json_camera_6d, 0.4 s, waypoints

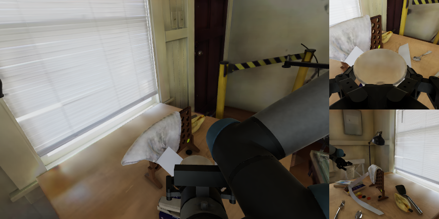R 83 165 411, 14 -7 99, 99 -3 -14, 85. Camera 581, -10 -87 -48
{"arm": {"position": [0.083, 0.165, 0.411], "rotation": [-0.035, -0.997, -0.063, 0.990, -0.026, -0.138], "gripper": 0.085}}

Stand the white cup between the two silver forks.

{"arm": {"position": [0.234, 0.131, 0.484], "rotation": [-0.014, -0.998, -0.067, 0.982, -0.001, -0.189], "gripper": 0.085}}
